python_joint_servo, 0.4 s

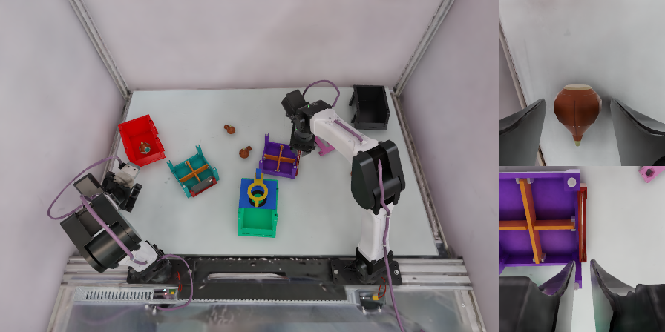R joints 28 114 95 -55 12 37, 378 -130 104, 33 -8 -94, -19 -98 2, 15. L joints 44 82 27 2 28 61, 257 475 29, 72 3 -69, -30 -89 -35, 63. Camera -174 13 968, 50 3 -87, 1 -100 -3
right.servo_j([0.480, 1.997, 1.654, -0.967, 0.216, 0.643])
right.gripper.move(0.015)
left.servo_j([0.762, 1.428, 0.468, 0.039, 0.483, 1.059])
left.gripper.move(0.063)

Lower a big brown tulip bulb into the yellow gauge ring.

right.servo_j([0.481, 1.961, 1.651, -0.964, 0.229, 0.639])
left.servo_j([0.763, 1.430, 0.466, 0.044, 0.472, 1.059])
